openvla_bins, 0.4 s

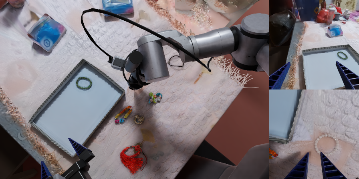R 3 -45 842, -23 13 96, 35 -91 21, 27. L -236 190 637, -62 -65 44, 75 -65 10, 103. Camera 861, 0 -22 -97

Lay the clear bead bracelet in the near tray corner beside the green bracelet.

127 130 149 128 128 128 69 128 128 128 128 128 128 255
